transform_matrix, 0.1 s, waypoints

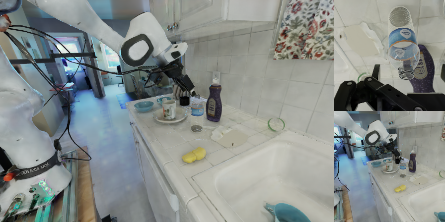R 606 -139 206, 52 -12 -84, 24 97 0, 88. Camera 217 -602 376, 46 80 -38, 85 -52 -7
matrix: -0.819 0.236 0.523 0.606 0.201 0.972 -0.124 -0.139 -0.538 0.004 -0.843 0.206; gripper: 0.088

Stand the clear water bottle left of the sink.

matrix: -0.819 0.228 0.526 0.604 0.195 0.974 -0.119 -0.140 -0.539 0.005 -0.842 0.205
